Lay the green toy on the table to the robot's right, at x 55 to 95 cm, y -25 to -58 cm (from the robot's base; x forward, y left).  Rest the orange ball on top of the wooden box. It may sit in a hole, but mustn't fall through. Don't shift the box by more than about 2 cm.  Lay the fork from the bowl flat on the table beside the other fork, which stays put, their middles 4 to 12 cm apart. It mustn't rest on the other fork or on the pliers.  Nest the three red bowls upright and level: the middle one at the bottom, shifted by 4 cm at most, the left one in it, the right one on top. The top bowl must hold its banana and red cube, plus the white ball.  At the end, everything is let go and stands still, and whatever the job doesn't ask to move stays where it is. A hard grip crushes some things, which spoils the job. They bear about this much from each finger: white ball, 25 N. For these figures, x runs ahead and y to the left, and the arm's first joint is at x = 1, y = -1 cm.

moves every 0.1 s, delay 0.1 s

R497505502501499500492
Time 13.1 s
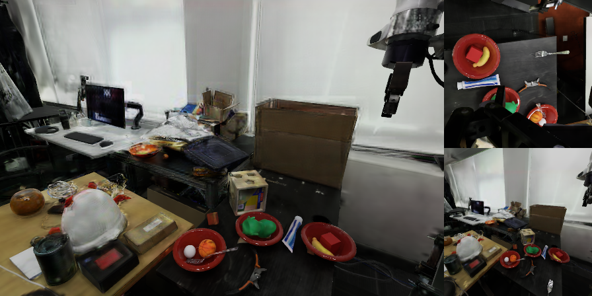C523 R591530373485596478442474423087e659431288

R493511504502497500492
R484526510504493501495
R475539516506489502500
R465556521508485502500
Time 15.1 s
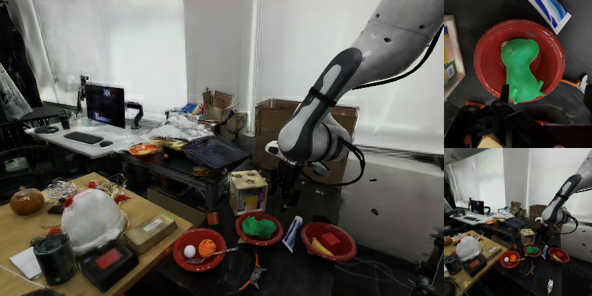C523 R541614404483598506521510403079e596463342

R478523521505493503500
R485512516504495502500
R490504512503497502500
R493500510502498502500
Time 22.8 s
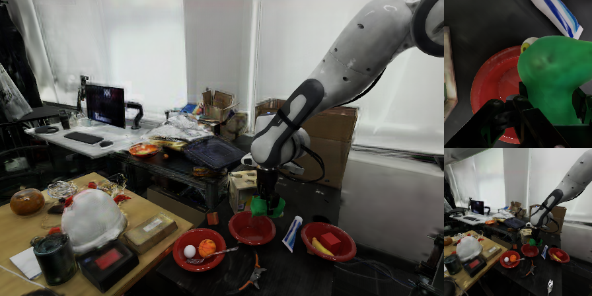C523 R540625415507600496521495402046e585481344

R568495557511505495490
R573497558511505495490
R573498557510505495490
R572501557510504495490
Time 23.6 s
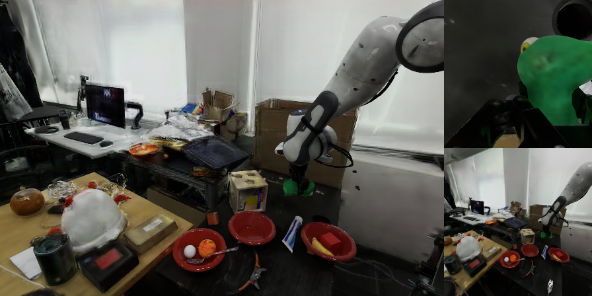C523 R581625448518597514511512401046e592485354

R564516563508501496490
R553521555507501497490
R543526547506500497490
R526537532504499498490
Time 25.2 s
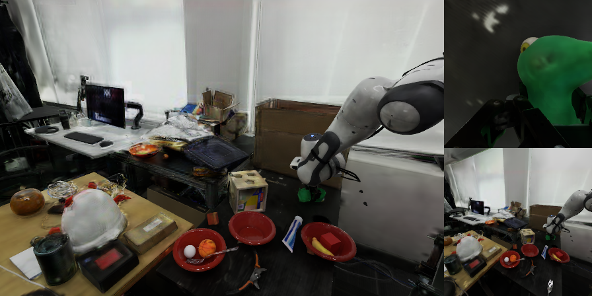C523 R606649469524594523509521403045e603513366

R501500502
hold
hold
hold
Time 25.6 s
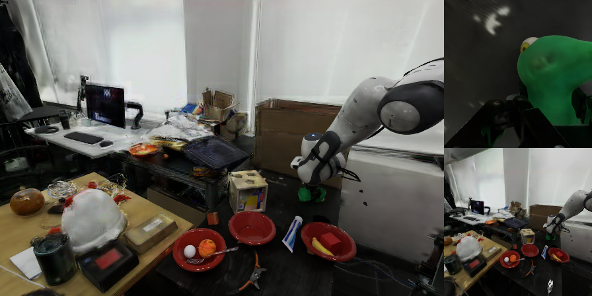C523 R606649470523594523509522403045e603514367

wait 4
R500499500500500500532
R500499500500500500532
R500499500500500500532
R500499499500500500524
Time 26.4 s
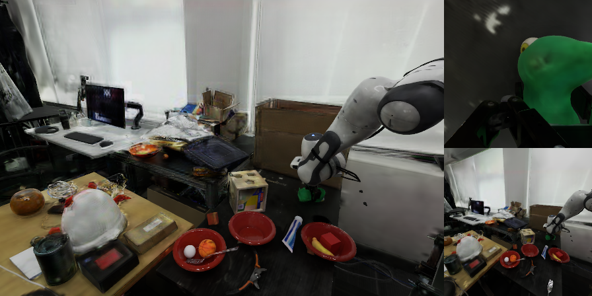C523 R606649470523594523509522403059e603514367

R500493498500500500514
R499487497
R497469494
R495452490
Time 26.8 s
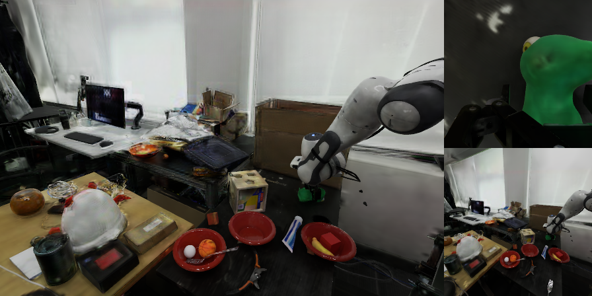C523 R605648471523594524509523403078e603511366

R485441477
R477437464496501499500
R463447446494502500466
R455458432493504500466
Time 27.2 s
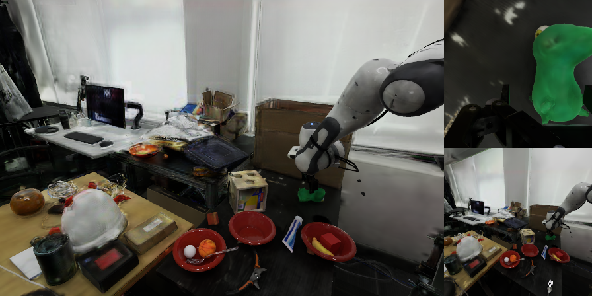C523 R599635471521594526509525403076e599502364

R450468422492505500469
R449472419491506500480
R450474420491506500490
R451473423492507500500
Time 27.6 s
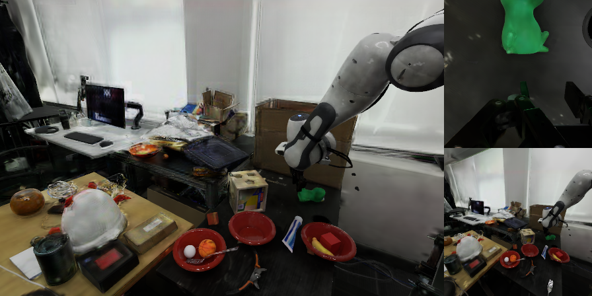C523 R576627452519596521505520402043e590489353

R451474425492507500500
R451476426492507500500
R450479426492506501500
R449481426492506501500
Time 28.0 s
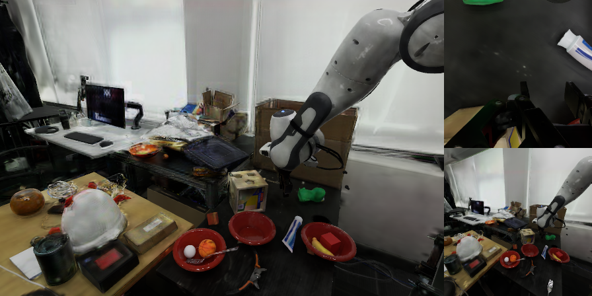C523 R556621434518597516501516401043e583482343

R448484426492507501500
R448487427491507501500
R447490428491507501500
R445492430492507501500
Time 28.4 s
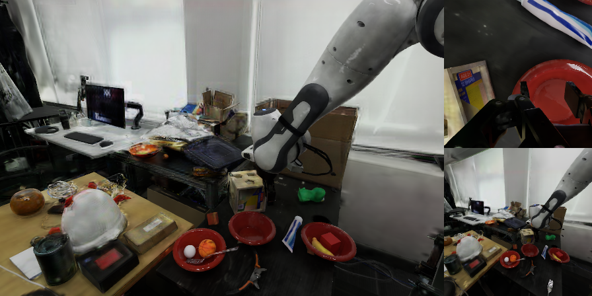C523 R539619417516598511497512401043e579479336

R443494433492507501500
R442496434492506501500
R444498438493506501500
R447500442493506501500
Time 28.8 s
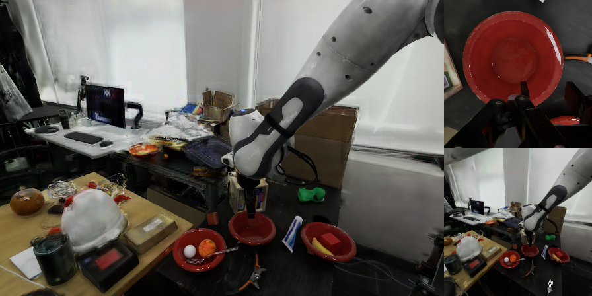C523 R519618398513599505492506401043e575479329

R456503452494505500500
R464505460494504499500
R476505472495504499500
R484505480496503499500
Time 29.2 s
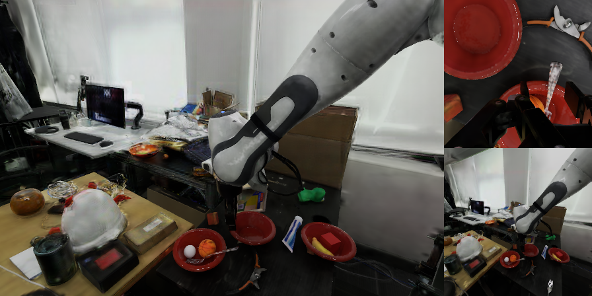C523 R503618384511599501488502401043e572482325

R493503488497503498500
R498502492497502498500
R501501493497502497500
R502501493497501497500
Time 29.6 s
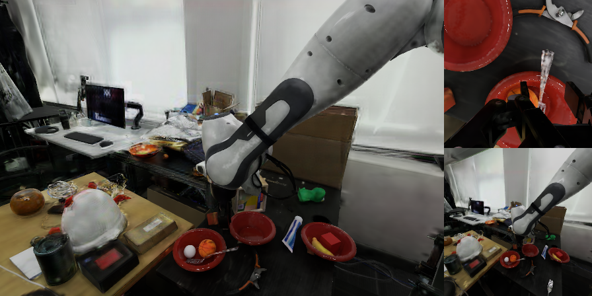C523 R500619383510599500487502401043e571484324

R503501493497501498500
R503501493497501498500
R503501494498501498500
R502500496
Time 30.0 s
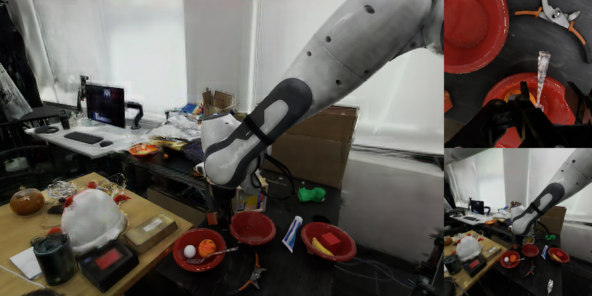C523 R500619381511599498486500401043e571484324

hold
hold
hold
hold
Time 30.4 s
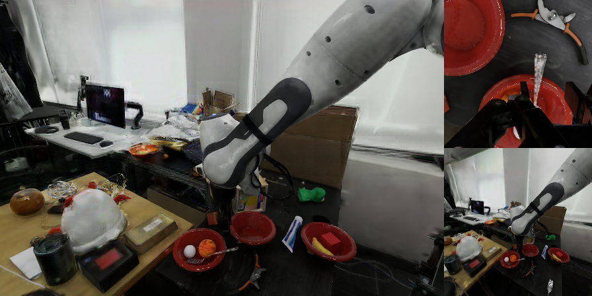C523 R501619380512599498486499401043e571484324

hold
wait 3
R500506500
R500512500
R500526499500499500500
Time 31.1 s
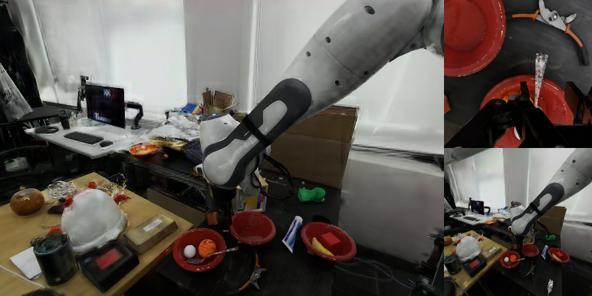C523 R501619381513599498486500401043e570485324

R500537500500498501500
R498544500
R495547501500497502500
R494540502500498503500
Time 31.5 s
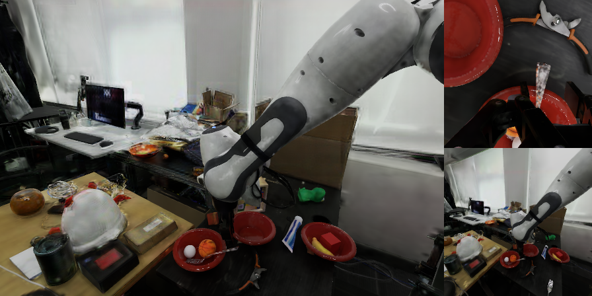C523 R503630379516599498487500401043e569491324

R492532503500498504500
R492523504500499504500
R492517504500499504500
R493510502499499504500
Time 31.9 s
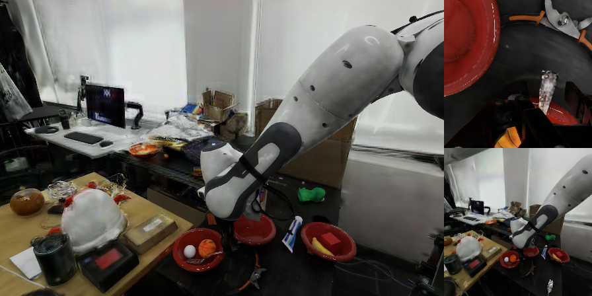C523 R504638379516599498488500401043e568498325

R495506501499499504500
R495503501499499504500
R495502501499500504500
R495502500500500504460
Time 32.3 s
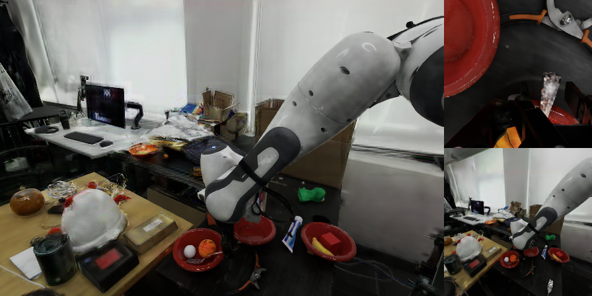C523 R504639379516599498488500401043e567499325

R495502500500500504460
R496502500500499504461
R496502500499500504471
R499502500499500503481
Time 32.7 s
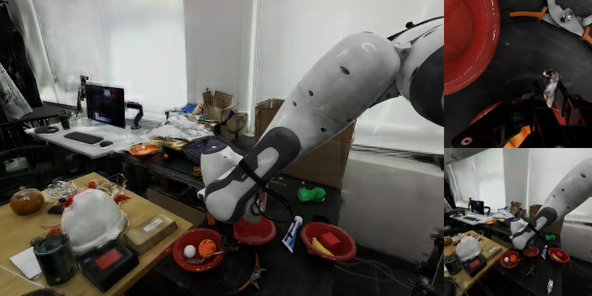C523 R503640379514599498488500401014e568499326

R501501500499500502485
R504494499500499501486
R506487498500499500486
R512469496
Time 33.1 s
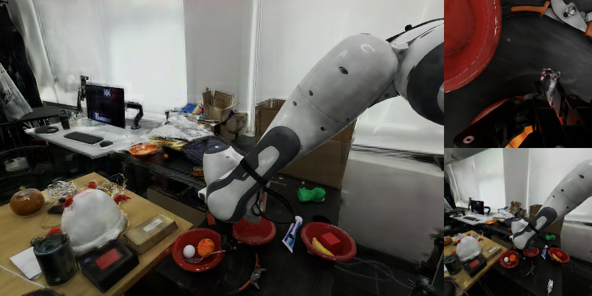C523 R502640380512599498489500401013e568498327

R517451495
R524438493499498500490
R530430491499495500490
R542446487498486503490
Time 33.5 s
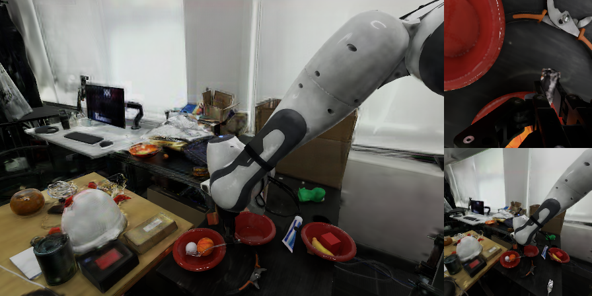C523 R504631380510599498490499401013e570490326

R552464484498478505490
R563489480496468507490
R569505478495461509490
R571513478494457511490
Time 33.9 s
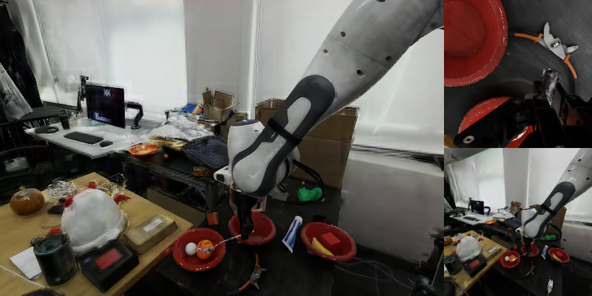C523 R518624376503600496518496402013e578475330

R570514480494455512490
R567513481494454512490
R564512483494454513490
R554518485495460511490
